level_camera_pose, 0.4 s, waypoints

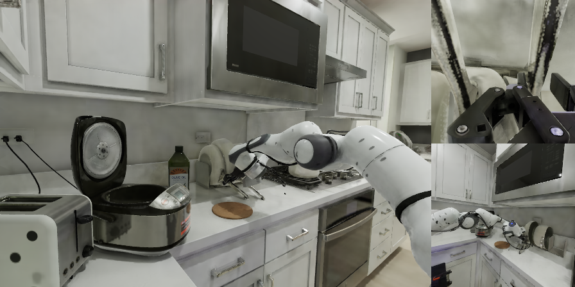R 70 322 1185, -51 65 56, -74 0 -67, 32. Camera 385, 0 8 100, 100 -2 0
R517581546449565556426500433032

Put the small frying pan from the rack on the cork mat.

R518581546449565556426499433000
